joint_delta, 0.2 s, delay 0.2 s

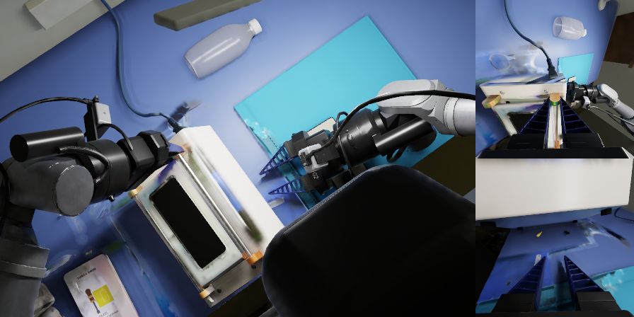R joints -18 -48 62 -73 22 -42 -51, 229 -73 30, 17 93 -34, 98 -17 1, 40. L joints -48 49 -45 -95 90 66 50, 352 43 174, -3 -60 -80, 0 -80 60, 20. Camera 159 48 1162, 12 -9 -99, -58 -82 0

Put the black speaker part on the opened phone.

R419577524610514452529501 L511505510504517498524480
